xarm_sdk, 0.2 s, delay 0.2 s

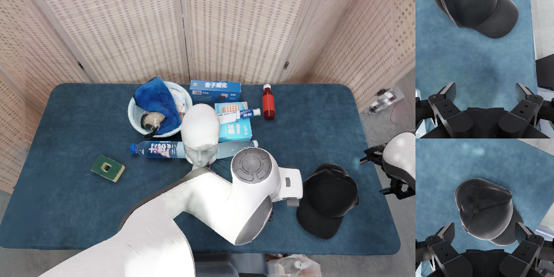R 416 -498 234, 2 4 -100, -90 -43 -3, 85. L 353 -200 186, 0 -33 -94, -100 1 0, 85. Camera 237 -16 865, 40 1 -92, 4 -100 1
right.set_servo_cartesian([415.6, -497.9, 233.7, -178.1, 1.7, -64.3])
right.set_gripper_position(847)
left.set_servo_cartesian([353.1, -200.4, 186.0, -179.8, -19.3, -90.9])
left.set_gripper_position(848)

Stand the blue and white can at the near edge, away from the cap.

right.set_servo_cartesian([426.1, -487.3, 247.4, -179.7, 0.1, -61.7])
right.set_gripper_position(845)
left.set_servo_cartesian([307.5, -101.4, 180.7, -179.4, -19.8, -88.2])
left.set_gripper_position(850)
